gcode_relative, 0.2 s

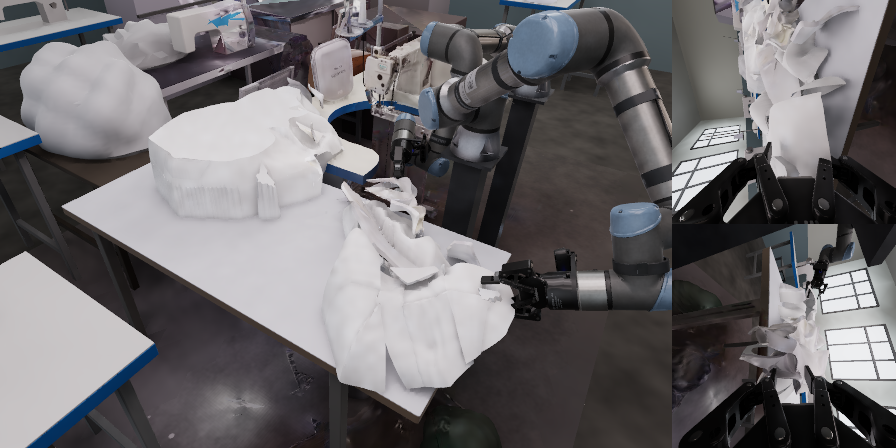R 193 437 27, -39 90 -22, 1 24 97, 46. L -240 862 120, 91 21 -37, -37 -5 -93, 60. Camera -351 1600 810, 44 -66 -61, -83 -56 1

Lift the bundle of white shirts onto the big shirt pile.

T1 G91 G1 X0.5 Y-0.1 Z0.1 A0.0 B0.0 C0.0 S7.9
T2 G91 G1 X0.3 Y-0.5 Z1.5 A-0.1 B0.4 C0.0 S21.0
